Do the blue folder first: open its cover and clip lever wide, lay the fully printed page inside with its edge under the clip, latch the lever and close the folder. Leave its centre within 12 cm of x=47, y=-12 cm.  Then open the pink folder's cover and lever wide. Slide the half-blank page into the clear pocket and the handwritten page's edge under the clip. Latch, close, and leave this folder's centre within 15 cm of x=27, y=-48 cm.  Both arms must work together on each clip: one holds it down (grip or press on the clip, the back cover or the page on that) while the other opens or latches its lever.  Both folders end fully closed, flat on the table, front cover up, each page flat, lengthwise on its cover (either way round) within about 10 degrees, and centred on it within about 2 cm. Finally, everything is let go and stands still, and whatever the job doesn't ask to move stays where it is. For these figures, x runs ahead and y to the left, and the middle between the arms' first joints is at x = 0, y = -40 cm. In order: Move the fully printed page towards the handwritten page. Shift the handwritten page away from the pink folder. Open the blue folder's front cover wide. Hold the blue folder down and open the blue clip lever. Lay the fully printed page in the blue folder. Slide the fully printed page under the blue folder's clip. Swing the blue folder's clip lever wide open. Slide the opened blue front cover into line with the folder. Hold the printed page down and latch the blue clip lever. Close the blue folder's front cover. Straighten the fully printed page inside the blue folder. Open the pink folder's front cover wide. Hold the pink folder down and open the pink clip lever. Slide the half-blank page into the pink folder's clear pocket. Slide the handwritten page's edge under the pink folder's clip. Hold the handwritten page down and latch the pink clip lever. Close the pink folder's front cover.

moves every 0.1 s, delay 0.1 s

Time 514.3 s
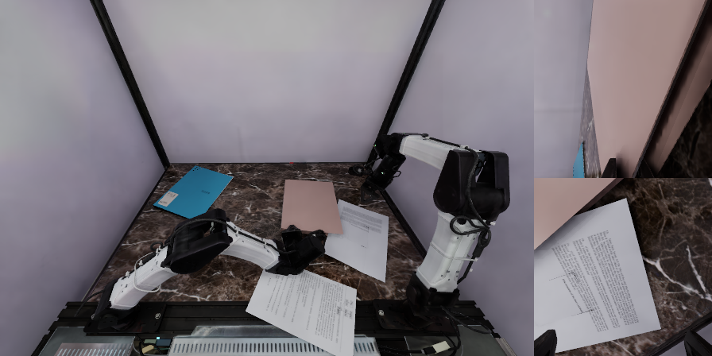C541 R601641389488599504573506568093 L525663370510536593521590463014

R501503502 L499473494502492472500
R501502502 L497473495503491473500
R501502502 L495472495504489473500
R501502502 L493472496505488474500
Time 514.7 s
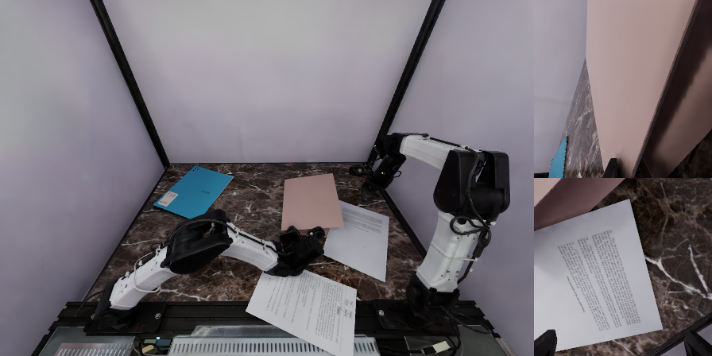C541 R601641389488599504573506568093 L525662369511534593539585464013

R501502502 L492473496505487474500
R501502502 L491474496506487475500
R501502502 L490476496507487475500
R501502502 L489477496508487476500
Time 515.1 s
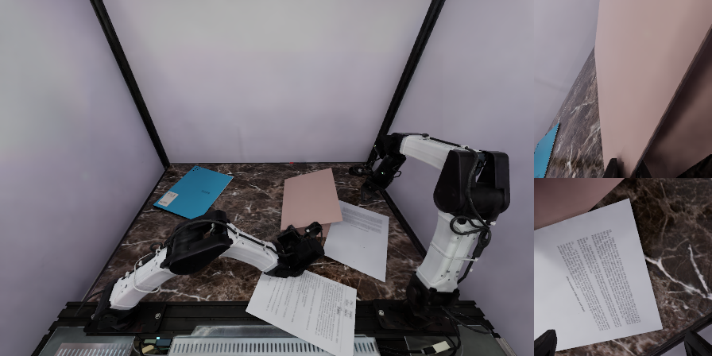C541 R601641389488599504573506568093 L523660369508530595557577471013

R501502502 L489478496508487477500
R501502502 L488481496508486478495
R501501502 L487484495508486479495
R500500502 L488486495509486479490
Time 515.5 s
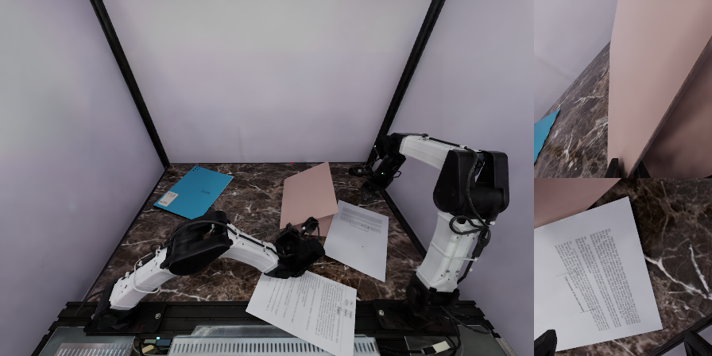C541 R601641389488599503573507568093 L521657370503524597572566481008

R500499502 L490488495509487480495
L494490495507491485500
L496492494505494490500
L496491495504495494500
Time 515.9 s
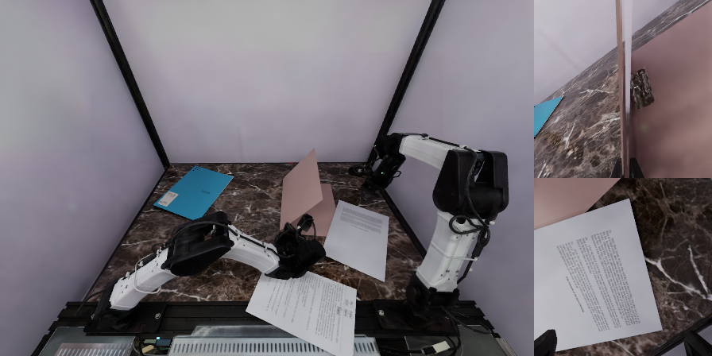C541 R601641390488599503573507568093 L518655370498519598583555491004

L496492495504496496497
L497492495504496497497
L497492495504496497497
L497492495503497497497
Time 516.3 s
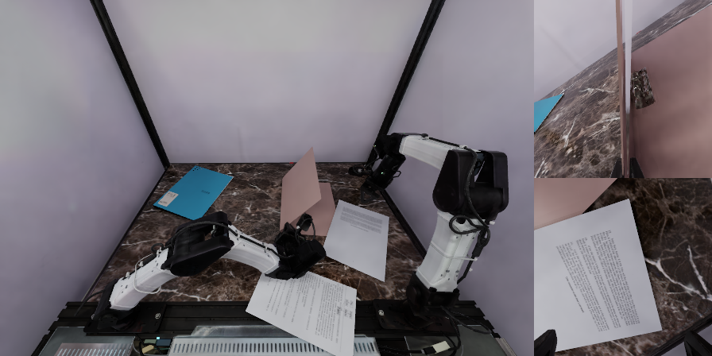C541 R601641390488599504573506568093 L518655369497519598584553493004

L498493497503497498497
L498495499
L499496501
L499497501
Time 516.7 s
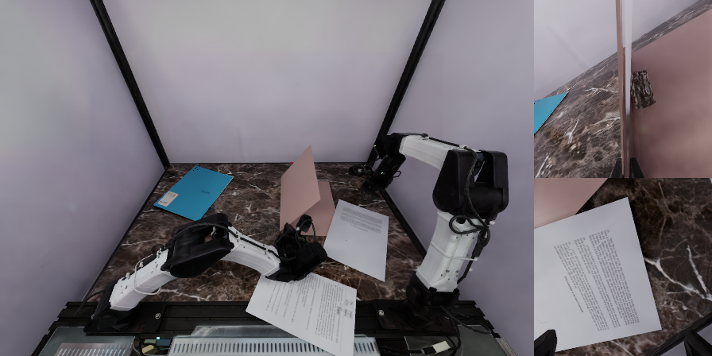C541 R601641390488599504573506568093 L518654368495516599586552496004

L500498501
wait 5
L494501499499501496497
L489502497498502492497
L480502492498503488497
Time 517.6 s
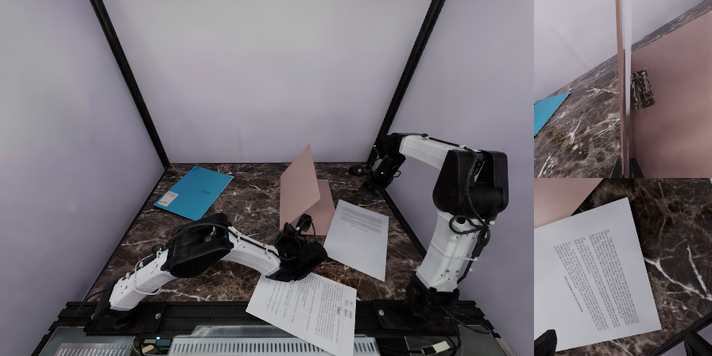C541 R601641390488599504573506568093 L517654368494515599586551497004

L475498489498504485497
L474495487497507483497
L477495485497508481497
L478495484497510480497
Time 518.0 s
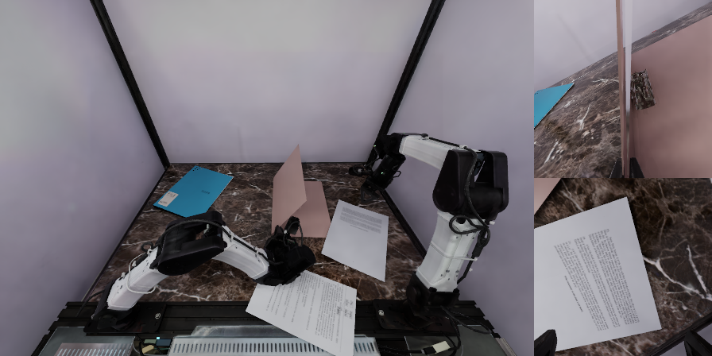C541 R601641390488599504573506568093 L507654365495516599590544497004

L480494483497510479497
L480495482497511479497
L480495482496511479497
R486504502499507500500 L480495483496511479497
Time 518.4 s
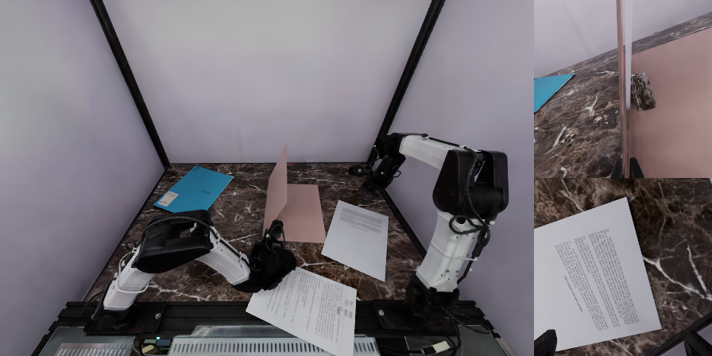C541 R601641390488599504573506568093 L498654361502516599595532493004

R472508505497514500500 L481496484496511479497
R460512507495520500500 L482495484496511478497
R453514508494523500500 L482496484496511478497
R454514507494526500500 L484496485495511478497
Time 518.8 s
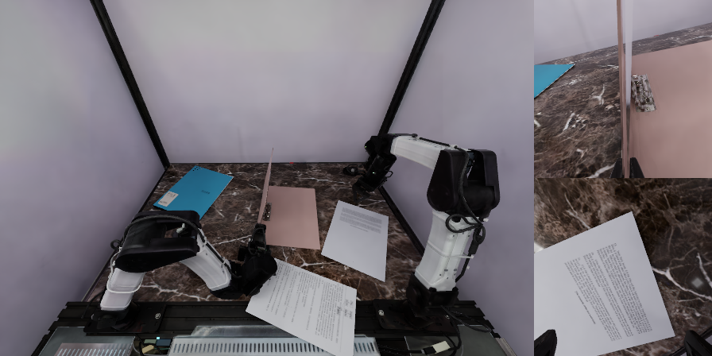C541 R593643391489599502579508560093 L489654357509517598598517488004

R458513507495528499500 L487497487495510478497
R472508504496522499500 L495497490496509482497
R471508504496523499500 L496497491496509481497
R469509504496524499500 L495497492496509480497
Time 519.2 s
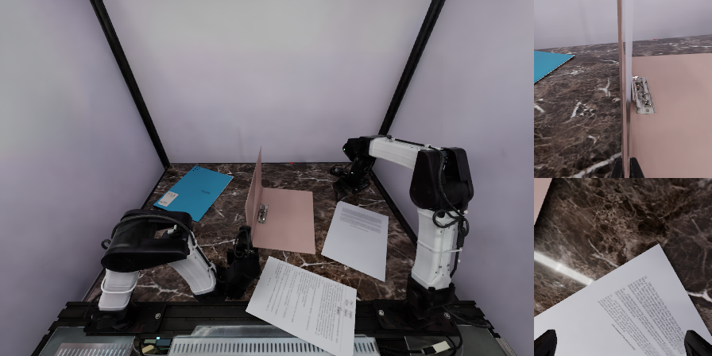C541 R580647393489599500590510542093 L482654355514517597599502485004

R475507503496519498500 L496497492496509484497
R469510500495519498496 L500497493497508488497
R467511499495521497500 L505497495497508492497
R476508499496518497500 L506497496498507494497
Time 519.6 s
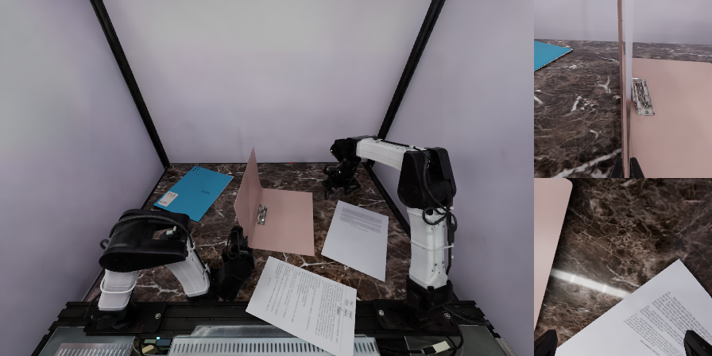C541 R571650396490599500596510525091 L480654354518517597598491484004

R471510499496519497500 L505498495498507496497
R469511499495522497500 L504497496498507496497
R477508500496518497500 L504498496498506497497
R474509498496518496500 L504497497499505497497
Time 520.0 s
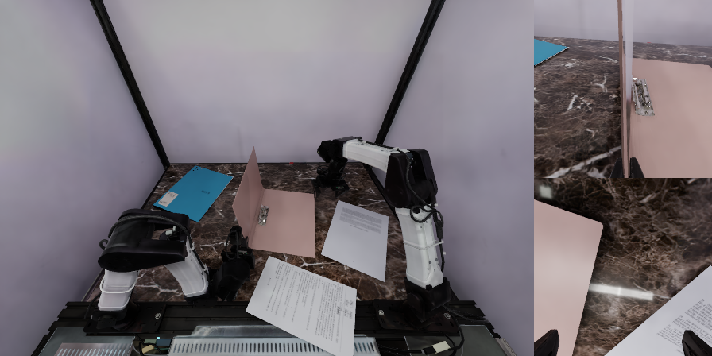C541 R561652398491600500599509508090 L480654353521517596598488481004

R478509495495517496500 L504498498499503498497
R478507498496518496500 L502500499
R485506497497513496500
R489507494496512496495
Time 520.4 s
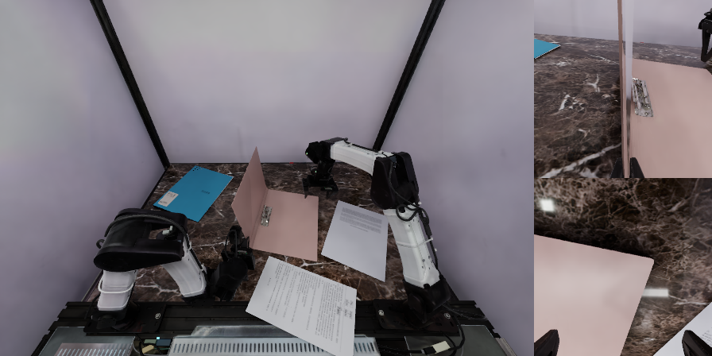C541 R552655399492600499599508494090 L482653353525518595596485478004

R492505493496510496495
R491505496497510496500
R491505495497508496500
R492505494497507496500
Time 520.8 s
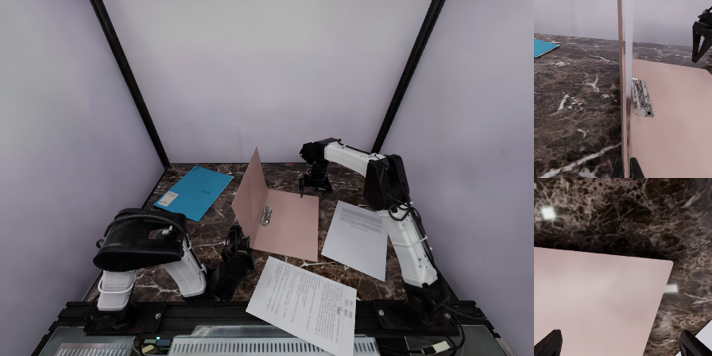C541 R548656400493600499598507484085 L482653353525518595596485477004

R493505493497506496500
R494504494497506496500
R494505494497505496500
R496504494497504496500
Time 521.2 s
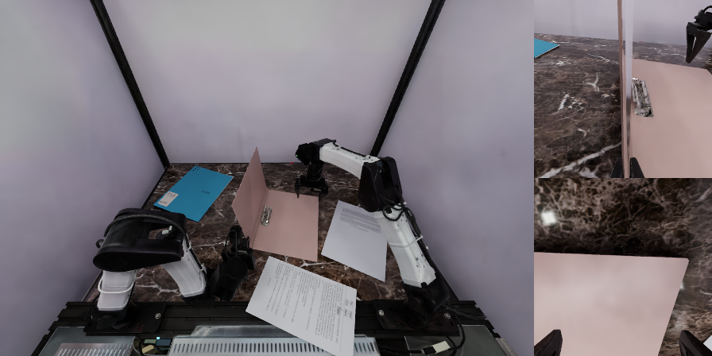C541 R545657400494600499597506478085 L482653353525518595596485478004

R500504493497503496500
R502503492497501496500
R503502493498501497500
R503501494498500497500
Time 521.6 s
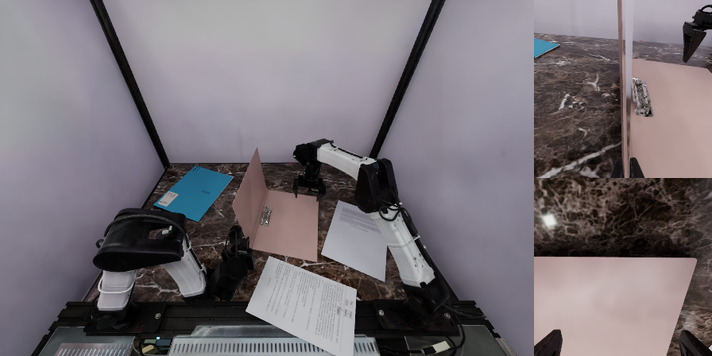C541 R544657400494600499597505475085 L482653353525518595596486478004

R503501494498500497500
R502502494498500497500
R501501495
R500501497
